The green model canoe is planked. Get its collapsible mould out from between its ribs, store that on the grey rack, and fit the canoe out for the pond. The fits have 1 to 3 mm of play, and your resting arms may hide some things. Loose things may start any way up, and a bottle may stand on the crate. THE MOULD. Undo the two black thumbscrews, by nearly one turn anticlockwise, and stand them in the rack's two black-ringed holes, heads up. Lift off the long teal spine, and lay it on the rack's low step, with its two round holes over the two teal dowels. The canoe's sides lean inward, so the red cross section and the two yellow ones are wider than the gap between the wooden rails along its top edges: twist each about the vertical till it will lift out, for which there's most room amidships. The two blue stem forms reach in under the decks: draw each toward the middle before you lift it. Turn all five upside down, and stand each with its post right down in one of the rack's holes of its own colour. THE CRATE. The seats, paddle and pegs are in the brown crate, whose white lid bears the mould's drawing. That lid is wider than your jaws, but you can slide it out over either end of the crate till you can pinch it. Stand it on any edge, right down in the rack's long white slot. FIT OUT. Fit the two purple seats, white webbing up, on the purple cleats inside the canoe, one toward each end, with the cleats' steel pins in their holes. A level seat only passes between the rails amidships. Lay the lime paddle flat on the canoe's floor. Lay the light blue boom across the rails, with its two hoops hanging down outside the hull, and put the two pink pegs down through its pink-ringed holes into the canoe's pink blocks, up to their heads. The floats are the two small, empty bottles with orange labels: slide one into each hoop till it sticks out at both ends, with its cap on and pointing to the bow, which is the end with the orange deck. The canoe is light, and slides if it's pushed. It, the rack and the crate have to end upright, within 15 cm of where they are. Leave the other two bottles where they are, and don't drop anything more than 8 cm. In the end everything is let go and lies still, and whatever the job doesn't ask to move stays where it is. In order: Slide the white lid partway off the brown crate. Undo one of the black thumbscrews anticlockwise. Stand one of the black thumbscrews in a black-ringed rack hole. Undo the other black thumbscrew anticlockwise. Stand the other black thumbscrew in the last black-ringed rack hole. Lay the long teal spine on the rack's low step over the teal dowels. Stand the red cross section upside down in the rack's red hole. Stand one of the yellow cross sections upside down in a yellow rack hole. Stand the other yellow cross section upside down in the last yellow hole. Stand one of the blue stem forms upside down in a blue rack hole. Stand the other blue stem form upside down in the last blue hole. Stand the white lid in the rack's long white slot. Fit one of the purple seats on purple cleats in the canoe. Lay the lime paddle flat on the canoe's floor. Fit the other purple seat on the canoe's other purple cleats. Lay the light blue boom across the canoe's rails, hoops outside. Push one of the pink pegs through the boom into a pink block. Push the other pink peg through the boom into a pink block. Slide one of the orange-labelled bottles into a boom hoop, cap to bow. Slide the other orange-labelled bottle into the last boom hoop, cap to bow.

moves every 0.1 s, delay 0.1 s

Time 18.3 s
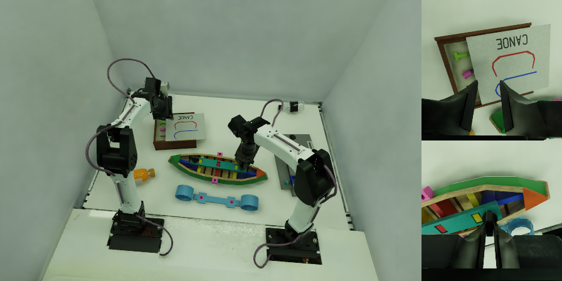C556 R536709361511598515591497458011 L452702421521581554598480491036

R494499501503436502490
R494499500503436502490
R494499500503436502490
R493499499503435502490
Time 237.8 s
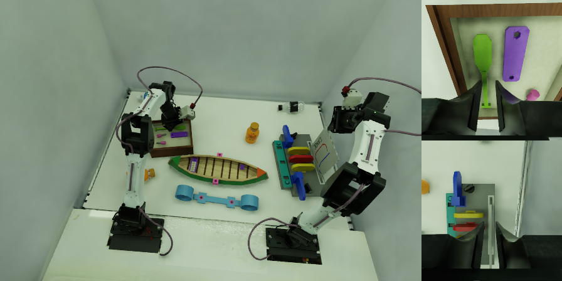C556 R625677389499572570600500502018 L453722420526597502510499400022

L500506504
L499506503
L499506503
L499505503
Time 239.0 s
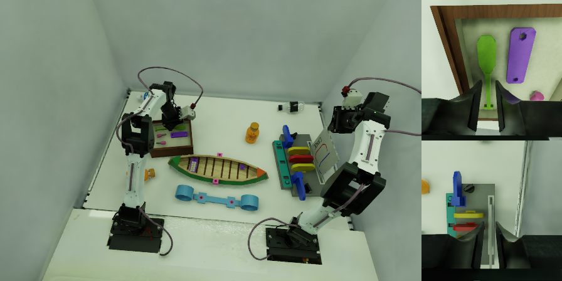C556 R625677389499572570600500502018 L453723421525597504510502401022

L500502500
L500502500
L500502500
L500502500
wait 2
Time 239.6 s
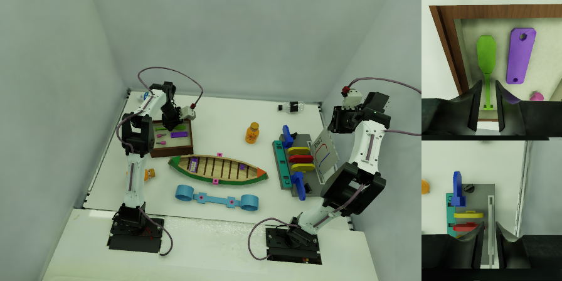C556 R625677389499572570600500502018 L453724421524597503510501401022

hold
hold
L500499500500501500478
L500499500500501500478
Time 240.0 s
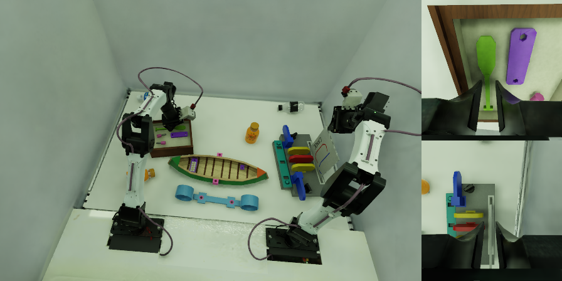C556 R625677389499572570600500502018 L453724421524597503510501401013

L500499501500501500487
L500499501501501500493
L500499501501501500493
L500499500501501500493
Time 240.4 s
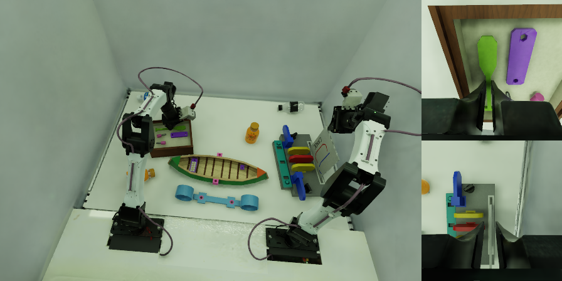C556 R625677389499572570600500502018 L453724421524597503510501401007

L500494500
L500489500
L499482500
L499474500501500500493
L499466492
L498461484
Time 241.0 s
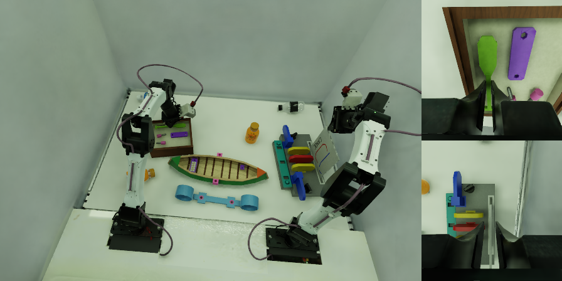C556 R625677389499572570600500502018 L454718422525597506510503401007

L500460469
L503451461
L524455452502503500493
L543468445502505500493
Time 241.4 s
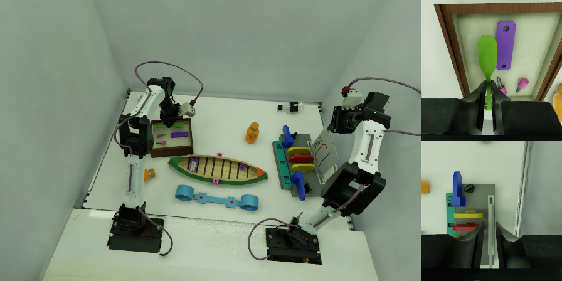C556 R625677389499572570600500502018 L454710414524597503509501400007

L558486444500506500493
L563498446500506500493
L561500453501504499493
L557497455502502499493
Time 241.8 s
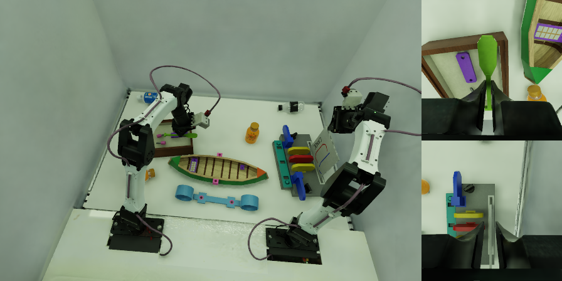C556 R625677389499572570600500502018 L474708394523597496496497400007

L557493457504501498493
L558492455504501498493
L558493454503501498493
L558494454502501498493
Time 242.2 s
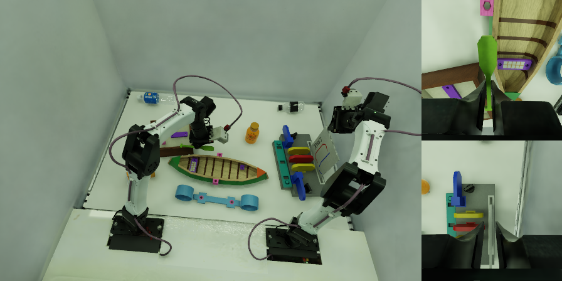C556 R625677389499572570600500502018 L491708380523597495489498401007

L554498456502501498493
L552501458502501498493
L535511474502498498493
L519520490501496498493
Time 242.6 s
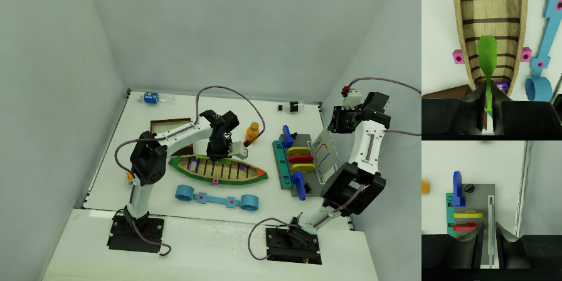C556 R625677389499572570600500502018 L510708363523597494480499402007

L506524503501494499493
L499525507500494500493
L498518507501495500493
L498511507501496500493
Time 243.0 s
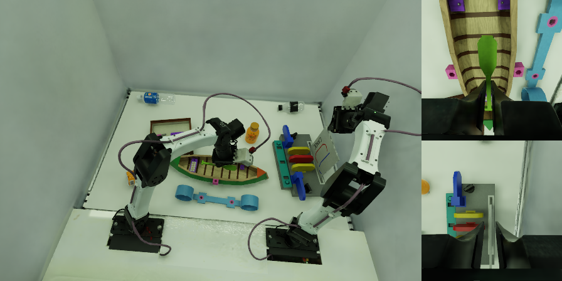C556 R625677389499572570600500502018 L512713361524597494481499402007

L497507506501497500493
L497506505501497500493
L497506505501497500493
L496506505500497500493
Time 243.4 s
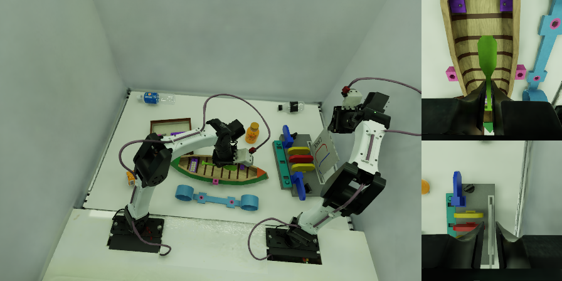C556 R625677389499572570600500502018 L513714362525597495482500402007

L496505504500497501493
L497503504
L498502502
hold
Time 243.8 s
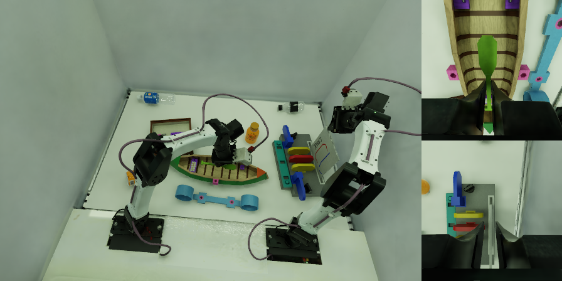C556 R625677389499572570600500502018 L512714363524597496485500401007

hold
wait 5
L500506499
L500512500
L500521500
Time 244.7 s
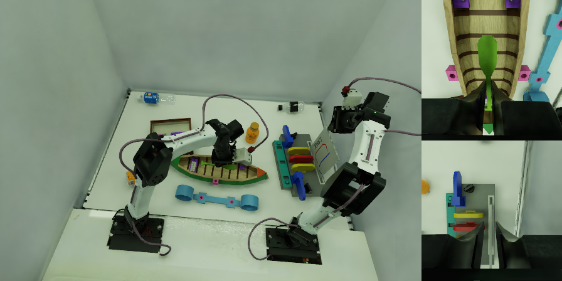C556 R625677389499572570600500502018 L511716363524597496485500401007

L501527501
L503530503500501498493
L504531504501501497493
L506525506501501496493
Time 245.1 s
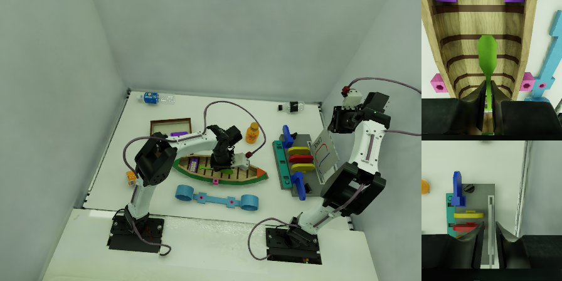C556 R625677389499572570600500502018 L510724362522597494485497401007

L507519505502501496493
L508512505502501496493
L508509504502502496493
L506505503501502497493
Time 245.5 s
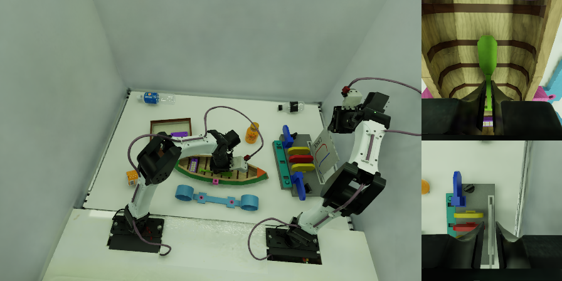C556 R625677389499572570600500502018 L510732363523597495486498401007

L505502502501502498493
L504500501
L504499500
L503499500
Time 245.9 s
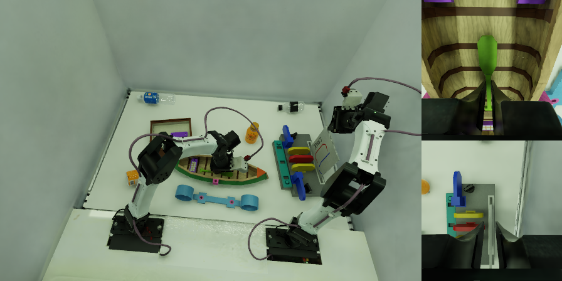C556 R625677389499572570600500502018 L511732363523597496486499401007

L503499500
L503499500
L502499500
L502499499
hold
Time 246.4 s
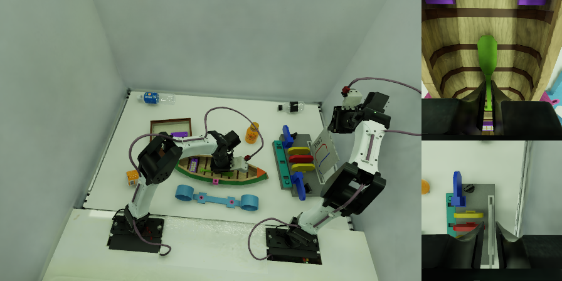C556 R625677389499572570600500502018 L511732364524597496485499401007

hold
L501500500499500499517
L501499500499500499517
L501500500499500499516
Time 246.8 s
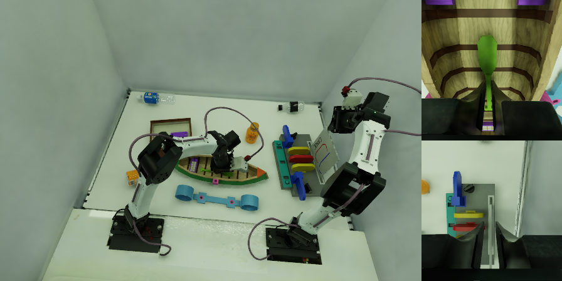C556 R625677389499572570600500502018 L511732363524597496484499401022

L501500499
hold
hold
hold
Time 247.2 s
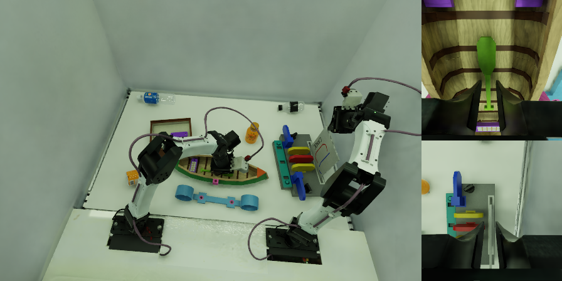C556 R625677389499572570600500502018 L511732363525597495484499401024

L500493500
L499487500
L499473500
L499459500
L501443502
L500433502
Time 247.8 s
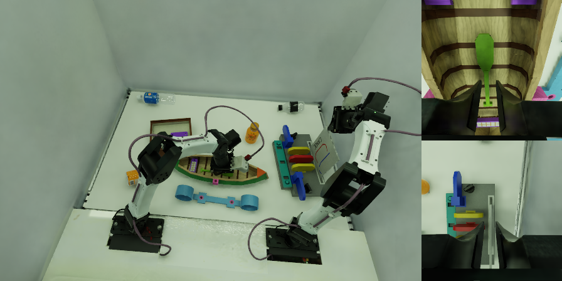C556 R625677389499572570600500502018 L511729363523597494484497401024

L484436515502497497500
L468443528501495497500
L450457544500492497509
L443466554500490497509
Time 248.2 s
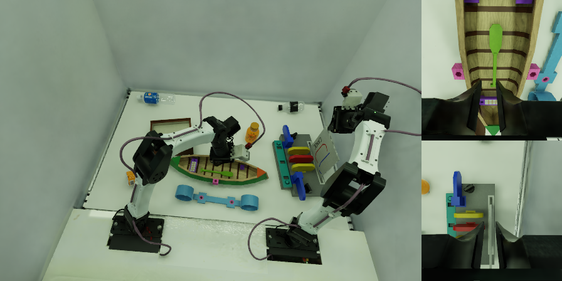C556 R625677389499572570600500502018 L508715369527596496487499401025

L444474556501491496512
L448478554501493495506
L451484553501494495508
L452493554500495495500
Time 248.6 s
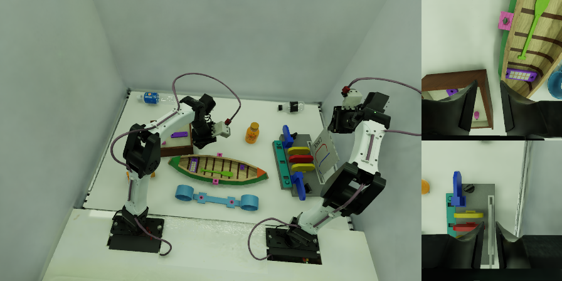C556 R625677389499572570600500502018 L490708389531595501502501400038

L451502553499494496500
L452506552499494495500
L467513536499497496500
L482519520499500497500
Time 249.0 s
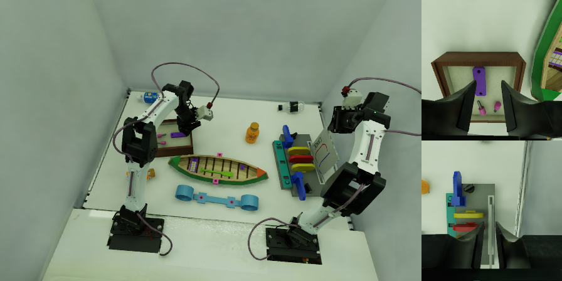C556 R625677389499572570600500502018 L474710409535594505512501401041

L497518505
L508514500500503498500
L507510498
L506507498
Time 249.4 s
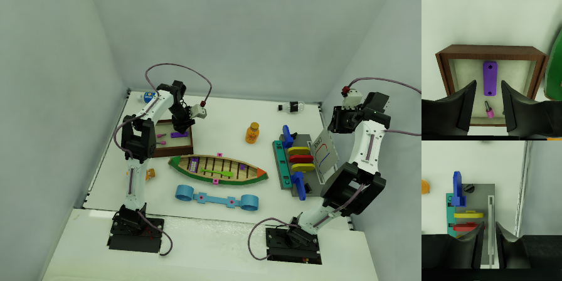C556 R625677389499572570600500502018 L470715412536593505514500401041

L506503498
L506502498
L505502497
L505502496
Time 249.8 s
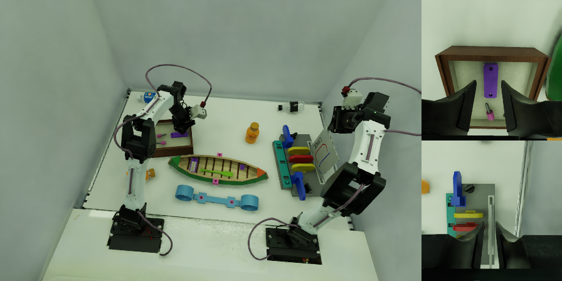C556 R625677389499572570600500502018 L470716413537593505513500401041

L505502496
L504502497
L503501498
L501501499
hold
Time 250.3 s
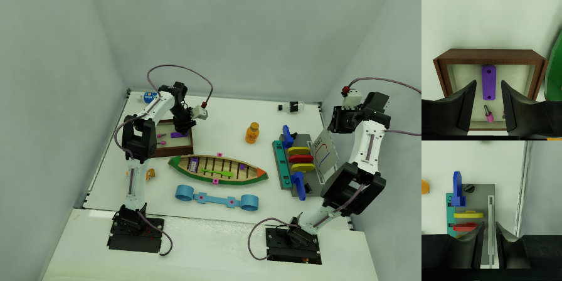C556 R625677389499572570600500502018 L471716412537593504512500401041

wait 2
L499504500
L500508500
L500512500
L500514501
L501513502
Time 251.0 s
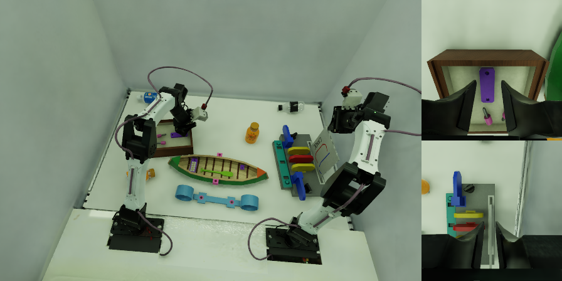C556 R625677389499572570600500502018 L471719411537593503512498401041

L501511503
L501509504
L501508504
L501505504
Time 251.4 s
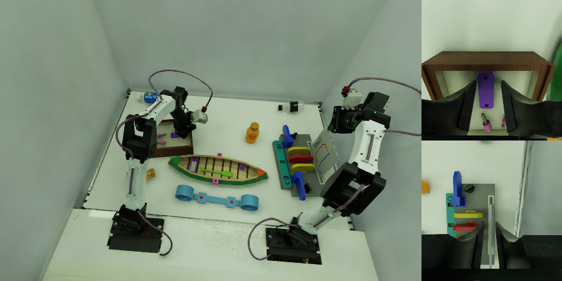C556 R625677389499572570600500502018 L471722411537593503512498401041

L501503503
L500501503
L500500502
hold
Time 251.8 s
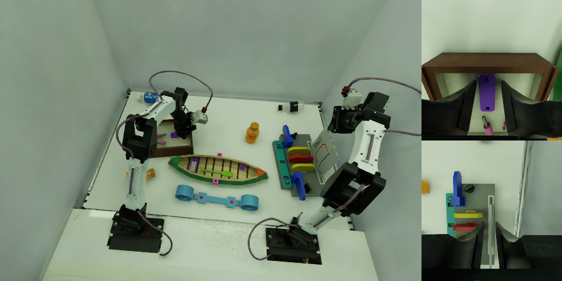C556 R625677389499572570600500502018 L471723411537593503512499401041

hold
hold
hold
R494496499502501502500 L500500501501501500460
R488492498504501505500 L500499501501501500460
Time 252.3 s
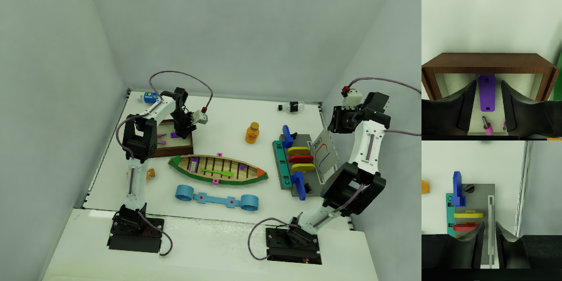C556 R625677389499572570600500502018 L471724412537593504512500401028

R471481495509502514500 L500500500500501500472
R456468492514502522500 L500499499500500500473
R438454491519501530508 L500499499500500500473
R427445492521499536508 L499500499500500500473
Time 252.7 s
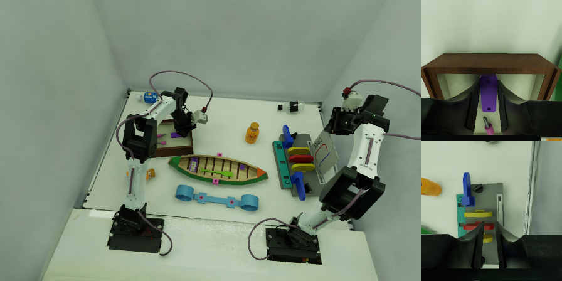C556 R617673386492566575599514498020 L471724412537593504512500401027

R419445493519495542509
R416447493516492545500
R416451492511488547507
R416451490507485548505
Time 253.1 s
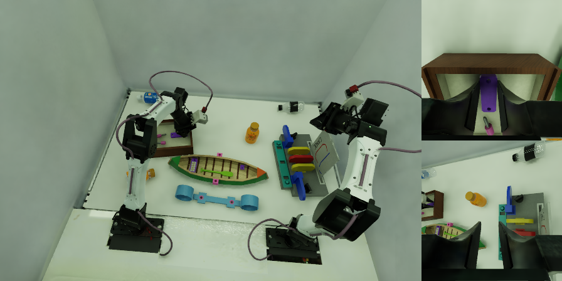C556 R598660384472547584590544505030 L471724412537593504512500401027

R416450488503481547507 L499494499
R417449486500478546500 L499489499
R417449484495474544507 L499481499
R418450482492472542500 L499473498
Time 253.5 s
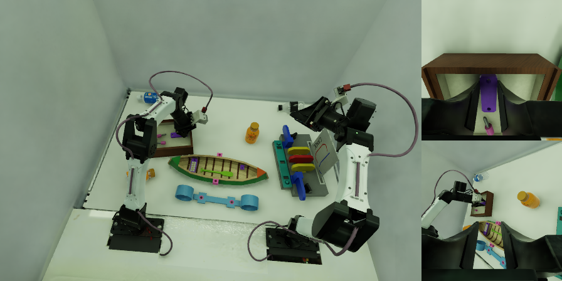C556 R570647382440523577557580520038 L471724412537593504511500401027

R419450481488469539500 L499460493
R421453480485468536500 L500449490
R426457482482467530500 L502439479505502498490
R432464484479468526500 L505430470508503496490
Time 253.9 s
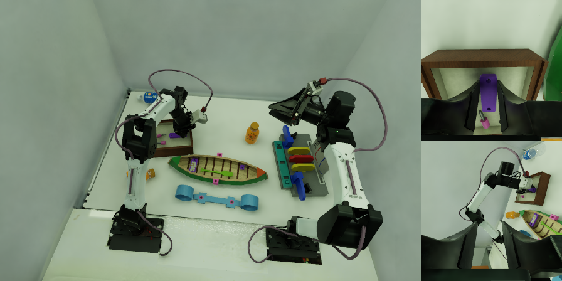C556 R544633376415504552518596523041 L470718408536593500511496401027

R444471488479472519500 L518420466518512489490
R453470489483476515500 L528420461525520483490
R468471491490482510500 L537421464530527479490
R478474492494487507500 L543421472535530476490
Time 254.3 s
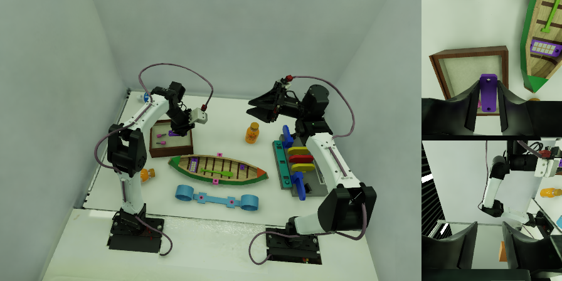C556 R528629374404496527497600504041 L475697394547588510497513401027

R489481495497493504500 L546420478537532474490
R494487498499496503500 L547422477538532473490
R497491500 L547420476538533473490
R497493501 L548418474538533472490
